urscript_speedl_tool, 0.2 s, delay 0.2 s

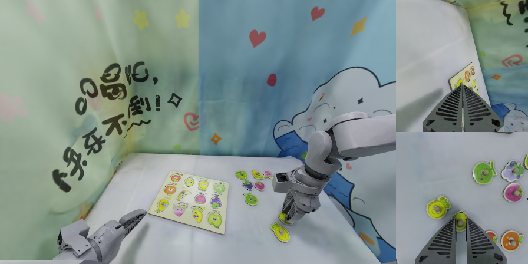R 336 564 291, 0 100 0, 17 0 98, 25. L -196 515 275, 34 50 80, 35 -85 39, 0. Base. Camera 584, 0 54 84, 100 0 0

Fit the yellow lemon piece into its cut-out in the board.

speedl(in_tool([0.000, 0.001, 0.000, -0.01, 0.01, 0.00]), a=5) # right
rq_move(234) # right
speedl(in_tool([0.000, 0.000, 0.000, 0.00, 0.00, 0.00]), a=5) # left
rq_move(255) # left
set_base([0.000, 0.000, 0.00])
